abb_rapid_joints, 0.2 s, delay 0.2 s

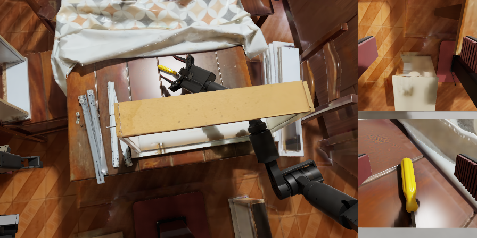R joints -66 96 104 -83 34 49 -54, 710 -42 56, 66 53 -53, 73 -62 29, 86. L joints 51 71 -97 -113 -49 142 -51, 372 471 127, 0 -1 -100, 4 -100 1, 86. Camera 259 60 994, 23 -12 -97, -15 -99 8
T_ROB_R: MoveAbsJ [-66.2,95.7,104.3,-82.9,34.2,49.4,-53.8], vmax, fine, tool0;
T_ROB_R: g_MoveTo 85.6;
T_ROB_L: MoveAbsJ [50.9,70.8,-96.7,-112.9,-48.6,142.0,-50.7], vmax, fine, tool0;
T_ROB_L: g_MoveTo 85.6;

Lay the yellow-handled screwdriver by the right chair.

T_ROB_R: MoveAbsJ [-65.3,96.9,105.9,-81.7,32.9,50.3,-54.2], vmax, fine, tool0;
